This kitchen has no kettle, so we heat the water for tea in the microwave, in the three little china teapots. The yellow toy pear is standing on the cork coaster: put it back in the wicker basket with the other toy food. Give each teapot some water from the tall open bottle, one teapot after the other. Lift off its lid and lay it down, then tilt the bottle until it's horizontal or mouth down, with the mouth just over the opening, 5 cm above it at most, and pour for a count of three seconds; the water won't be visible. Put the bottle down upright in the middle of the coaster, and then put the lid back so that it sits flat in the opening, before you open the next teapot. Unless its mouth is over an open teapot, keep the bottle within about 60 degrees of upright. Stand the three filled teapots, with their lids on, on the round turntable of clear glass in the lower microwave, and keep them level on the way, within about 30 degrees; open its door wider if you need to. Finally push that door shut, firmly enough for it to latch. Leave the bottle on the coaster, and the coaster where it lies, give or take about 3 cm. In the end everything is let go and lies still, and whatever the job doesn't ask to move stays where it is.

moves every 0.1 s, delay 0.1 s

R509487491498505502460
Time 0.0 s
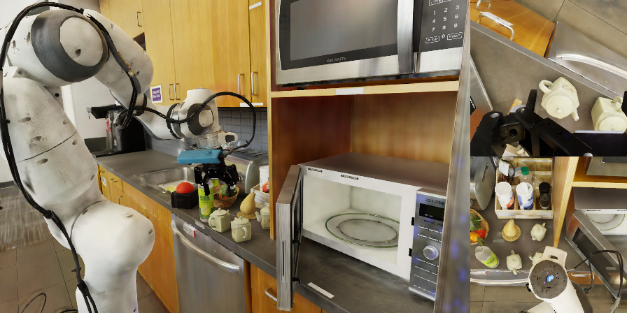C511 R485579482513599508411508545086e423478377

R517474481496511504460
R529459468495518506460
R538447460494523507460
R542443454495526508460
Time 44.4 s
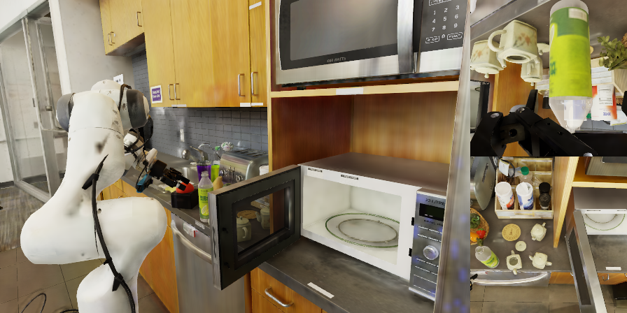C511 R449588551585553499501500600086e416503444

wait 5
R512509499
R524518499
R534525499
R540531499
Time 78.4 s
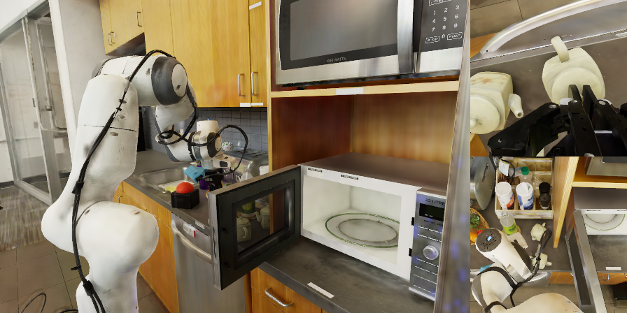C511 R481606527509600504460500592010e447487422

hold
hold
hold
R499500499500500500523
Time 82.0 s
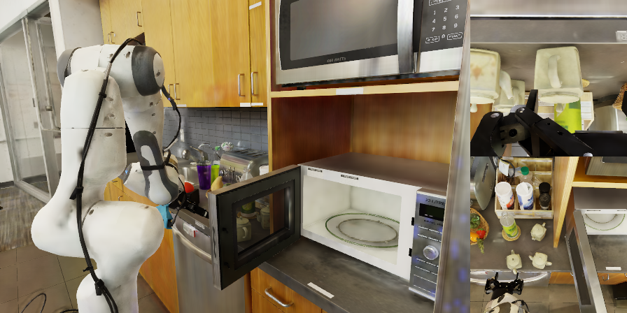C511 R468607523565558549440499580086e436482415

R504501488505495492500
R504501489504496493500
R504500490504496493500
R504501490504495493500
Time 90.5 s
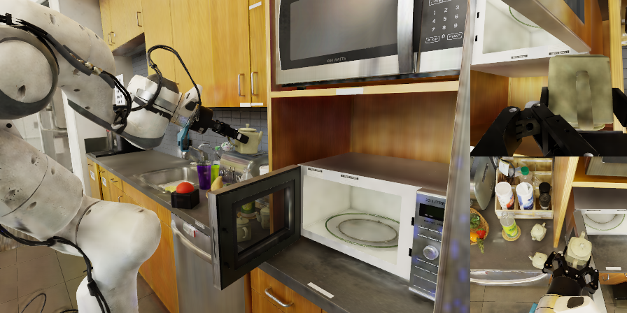C511 R508529472586547521476501597065e418490344

R510488473499490505490
R510489472500488506490
R510492471500486506490
R514493467499484506490e502540459
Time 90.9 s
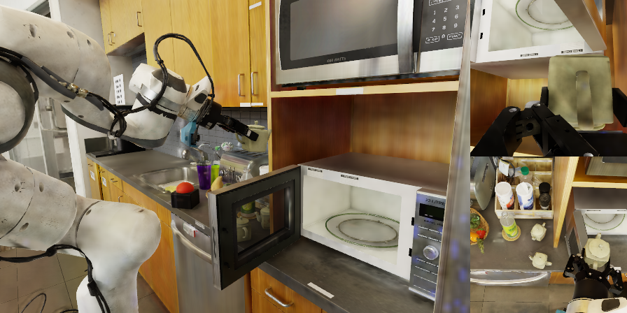C511 R514527461583550526469501595065e418498333

R510494475500486505490e503534467
R514498476500484504490
R518502478500482504490
R525505475499480504490
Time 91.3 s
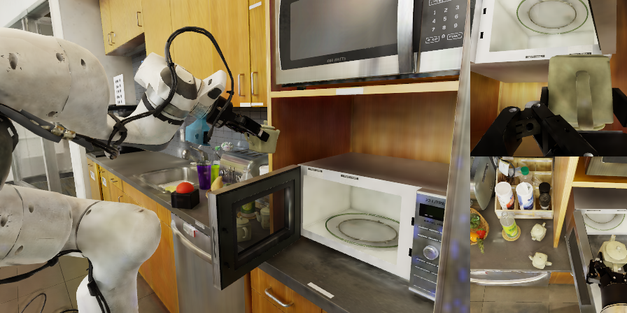C511 R519526451577553535458501591065e418507324

R520503482500484503490
R522507489501484502490
R525512495502483501490
R532518496501482500490
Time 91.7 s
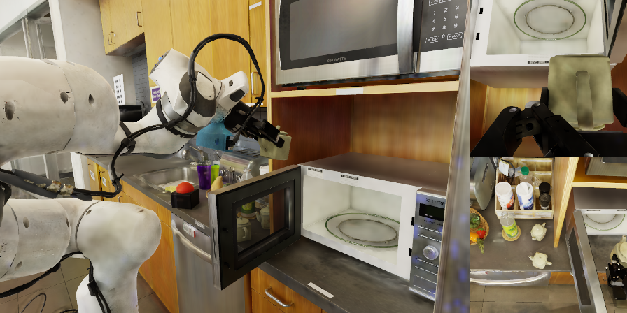C511 R526530444570556545446501584065e420516317

R527513498501486499490
R528514502501486498490
R532515506502487498490
R538520507502486497490
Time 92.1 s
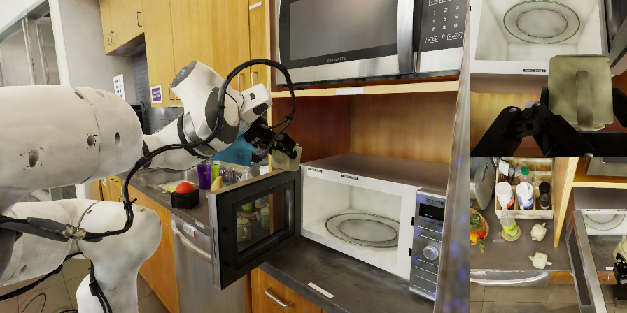C511 R533537442563556554435500576065e426521314

R543524509502486497490
R545527512502487497490
R546528514502488497490
R547529516501489496490
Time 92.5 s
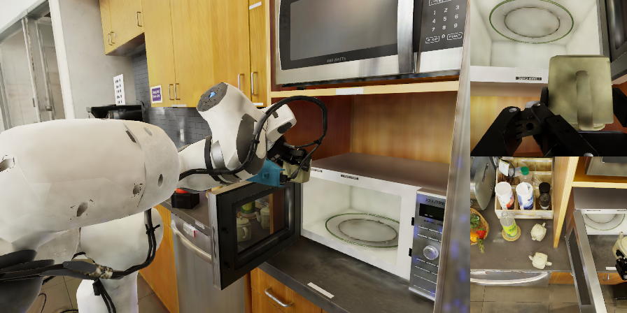C511 R540546443556553564426498567065e436524312

R547530517501490496490e555487516
R547530517501491496490e554488518
R547531517501492495490
R547532517500493495490
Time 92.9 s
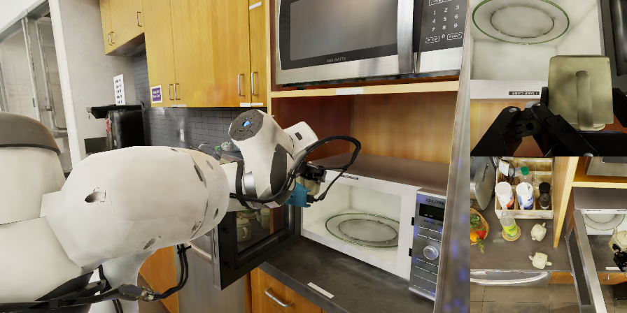C511 R549556448549549572419496558065e449526313

R546531517500493494490
R545531518501494494490
R545531519501494494490
R543530518502494494490
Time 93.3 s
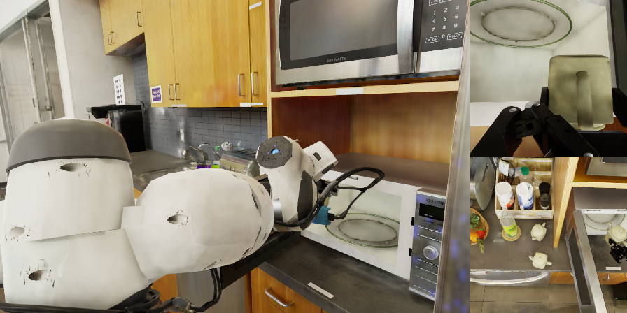C511 R557567453545547576415496552065e463529316

R543530519502494494490
R543529520503494494490
R542528520504494495490
R542527524505496495490
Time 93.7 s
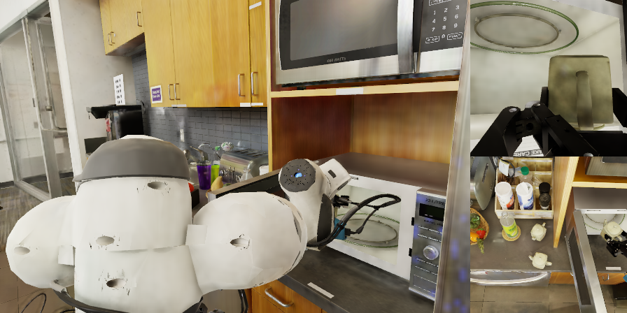C511 R565578458541545579411498546065e475535321

R542527527506497495490
R538523526505498495490
R538520530503501495490
R538517534503504495490
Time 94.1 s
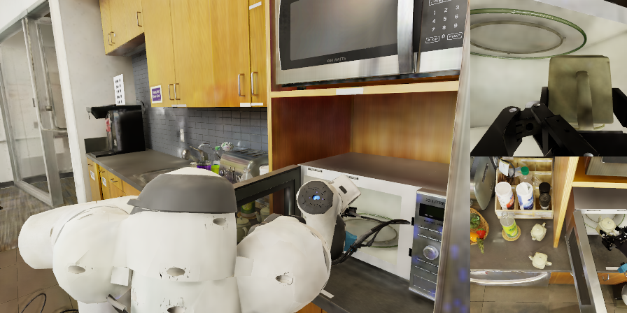C511 R572587466538541583410497543065e486545326

R535510527502505496490
R535507531502507497490
R535505534502509498490
R535504538502512498490
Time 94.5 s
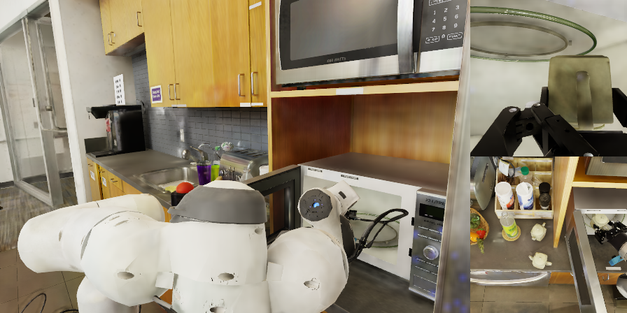C511 R576592475541540582411500545065e494551334

R534501540503513499490e523541531
R529499530504510500490e519524527
R528499526503509500490
R527498521501509499490
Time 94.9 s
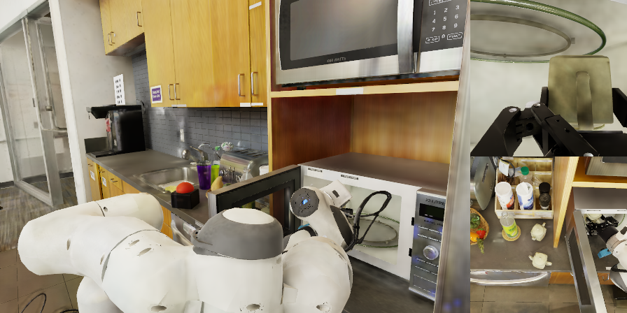C511 R580595486548539579415499553065e499562340

R526496519500509499490e514496523
R523495518500508499490e514490523
R522496515500506499490
R522496512499505498490
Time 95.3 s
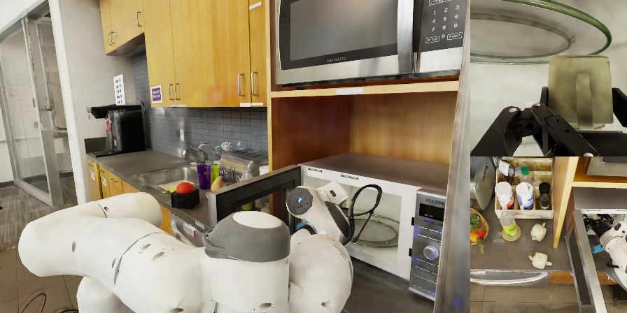C511 R583596492553538576418498558065e502565345

R522496509499504498490e511475520
R521496507499503498490e511473520
R520496507498503498490
R518496507498502497490
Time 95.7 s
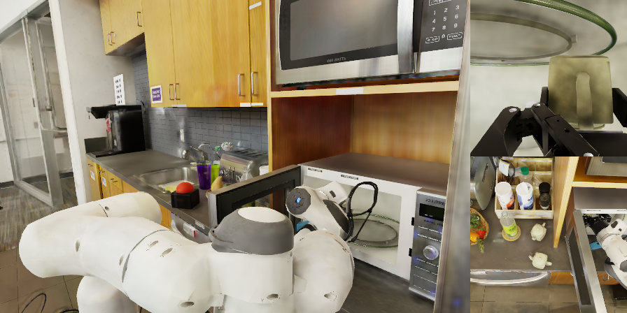C511 R585597495555538575420497560065e504564348

R516495505497501497490
R515494502497501497490e507471514
R514494500497501498490e506471512
R513493499497501497490
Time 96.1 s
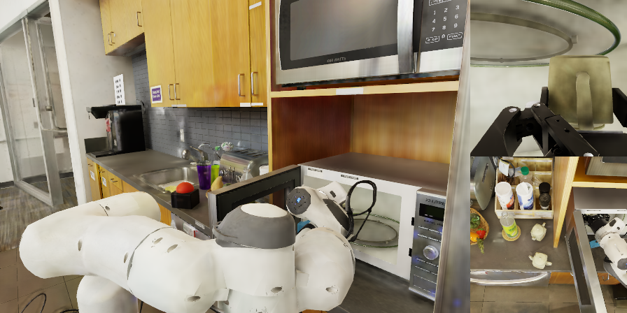C511 R586598497556537574421496561065e505564351

R513492498497500497490
R512492499497500497490
R511492499497500497490
R509492499497500497490
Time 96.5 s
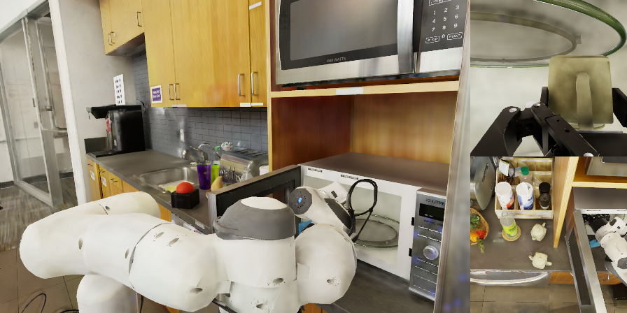C511 R588598497556538574421497561065e506561352

R506493499498500498490
R503495498
R501499498
R499502498
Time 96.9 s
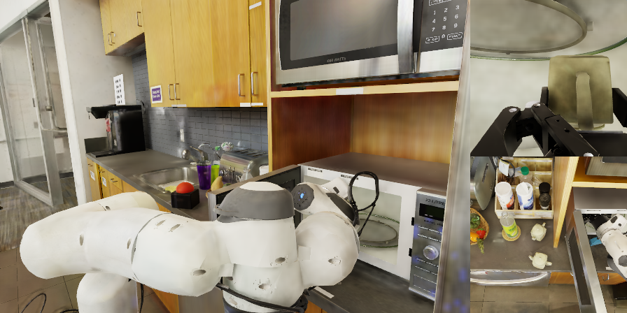C511 R590596497557538573421500561065e507557353

R498504499
R498503500
R498502500
hold
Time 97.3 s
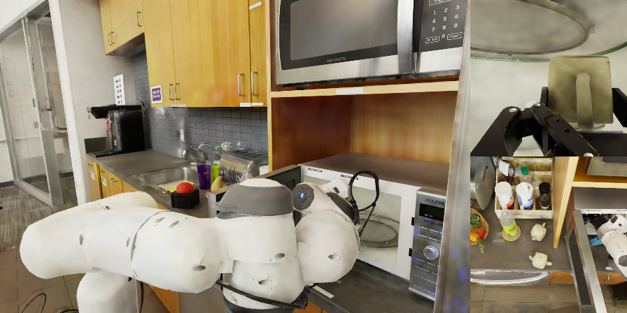C511 R590596496557538573421501561065e507556353

hold
hold
hold
hold
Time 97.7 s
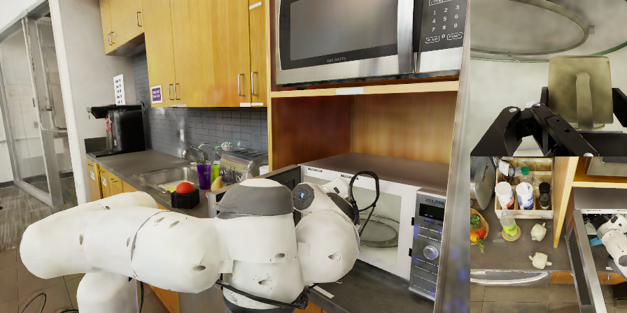C511 R590596496557538573421500562065e507556353

hold
hold
hold
R500497499
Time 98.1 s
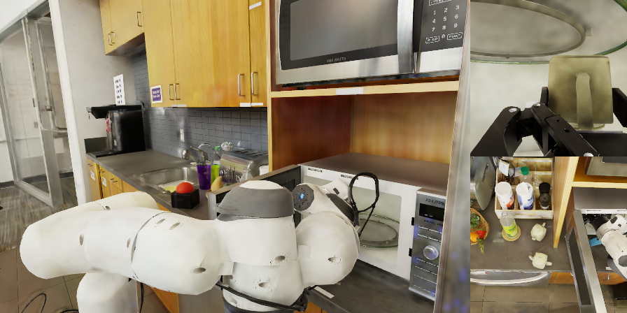C511 R589597497556538573421499561065e507556353

R501497499
R501497498
R501499499
hold
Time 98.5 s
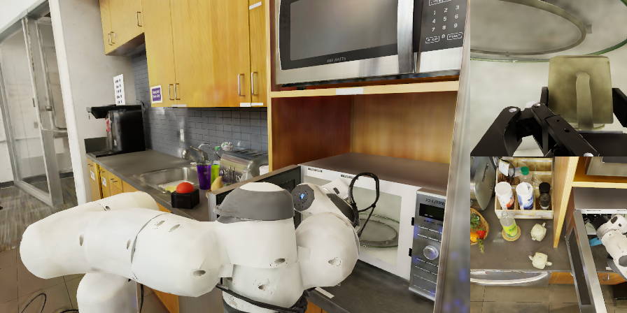C511 R589596497556538573421499561065e507557353

hold
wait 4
R500504500
R500509500
R500513500
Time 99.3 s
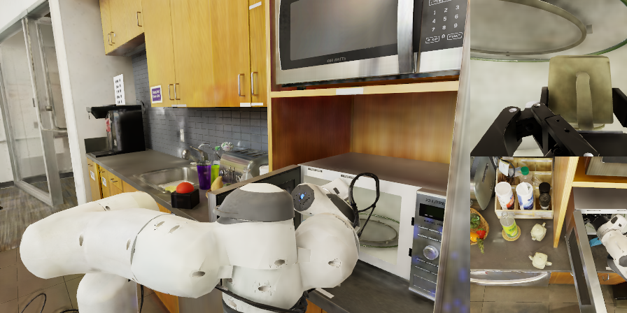C511 R589596497556538573421499561065e507557353

R501516499e501503503
R501515499e501500503
R502511499
R503506499500501499514
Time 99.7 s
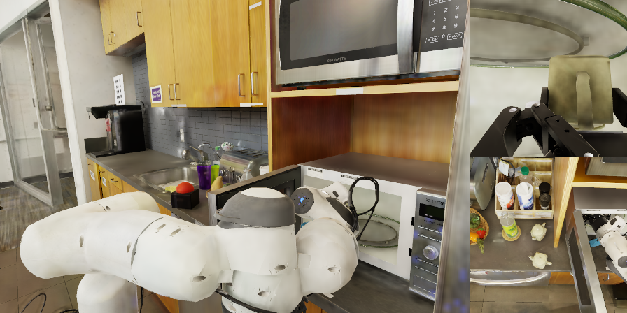C511 R589599497556538573421499561065e507559353

R503504500500501499511
R503503500500501499511
R504503500500501500506
R503503500
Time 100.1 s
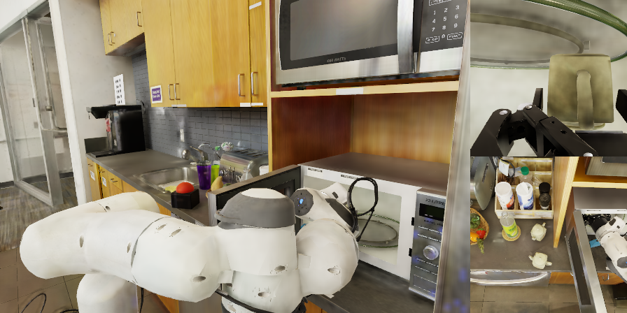C511 R589600497556538573421500561076e507559353

R503503500
R501503501
R500503502
R499502502
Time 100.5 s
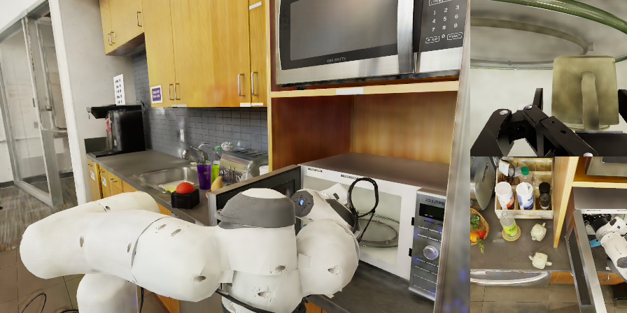C511 R590600496557538573421499562076e507559353

R500500501
hold
R492493488
R483488476
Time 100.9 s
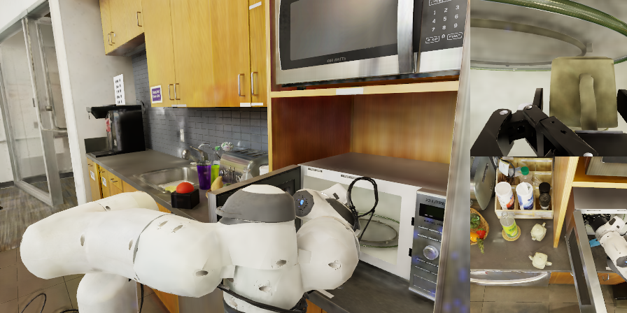C511 R590600497557538573421500561076e507558354

R481489475
R474486466
R470483462
R469482464
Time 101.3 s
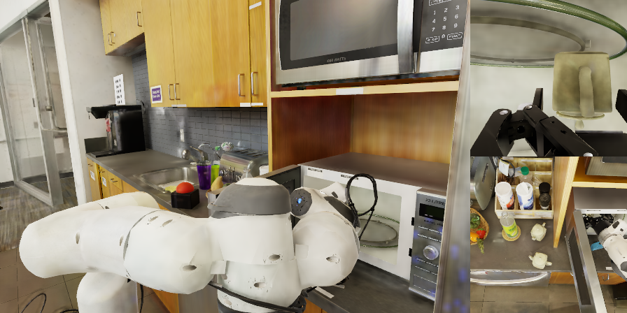C511 R586598491556538573421500561076e504554349

R467477463
R466474463
R467473466
R464465463499502500467e462476459
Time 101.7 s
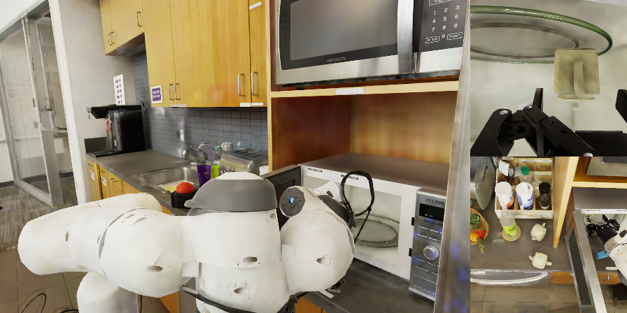C511 R579594481556538573421500561076e498548339

R462457459499503501467e455466459
R461445458497504502470
R461438456495505502480
R462433460492507502489
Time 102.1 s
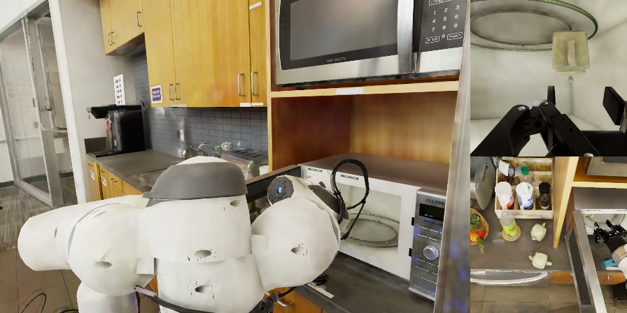C511 R571582471557538573422496563049e487539330

R462431464490507503500
R459433471487509504500
R457437475485511506500e409405518
R451447486483514508500e411421522
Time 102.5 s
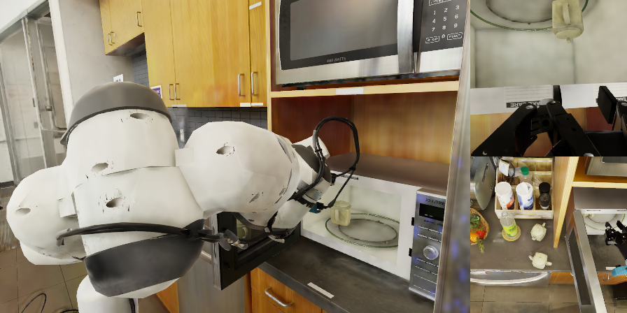C511 R563558463560543568428493569043e470517327

R446456493481516510500
R447473502482517510500
R451482507484515510500
R459488507487513509500
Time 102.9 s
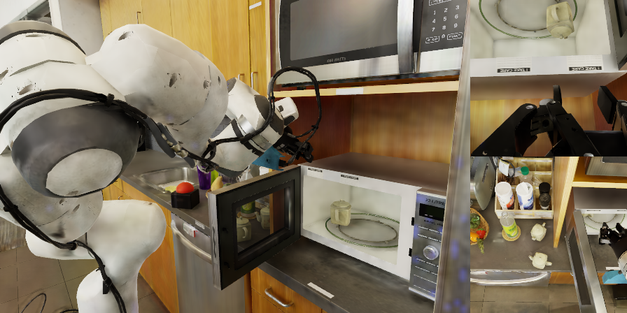C511 R548544465564558551440496580043e451498334

R464492510490513509500
R466493513492514509500
R467493518492514509500
R468496523493514509500
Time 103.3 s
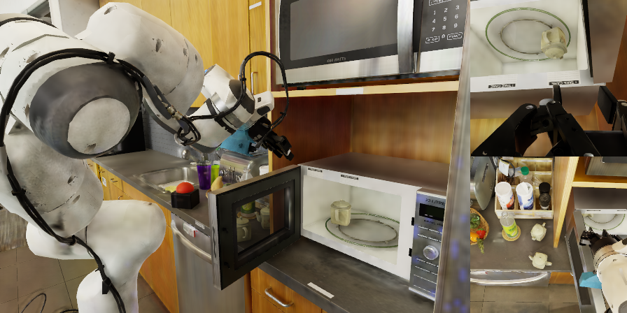C511 R536544472563569536452497588043e447491342

R470498526493513509500e494476542
R471501527493513509500e493477546
R480498518494510506500
R480500518494510507500
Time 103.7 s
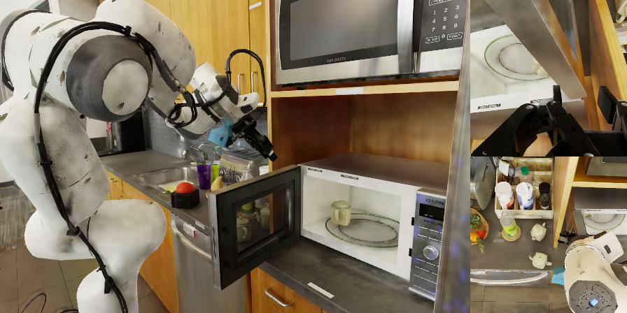C511 R526547482559576526464497593043e447485354

R478502518494511509500
R474504521494511511500
R478500516495509508500
R478504516495508509500
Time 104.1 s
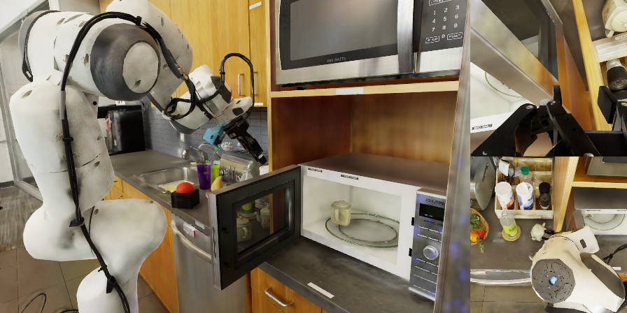C511 R520551491555582517474498596043e447480367

R477508515495508511500
R473512517495509514500
R479506511495507511500
R481511511495506513500
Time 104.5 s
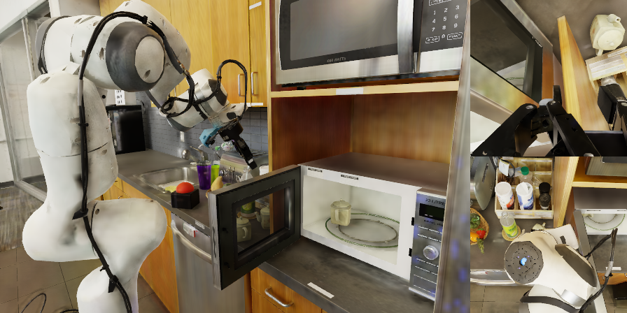C511 R512557498548587510483498598043e446478379

R480516509496505515500
R478521510496505517500
R483513505496503513500
R485516503496500514500
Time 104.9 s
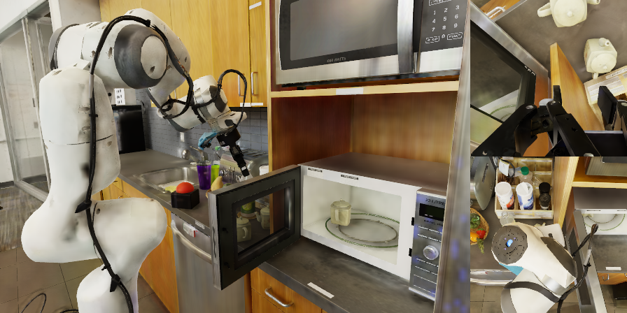C511 R507565504537593505492498600043e445478390

R485522501497498517500
R484529500497497520500
R488520499499496516500
R490522498499495515500
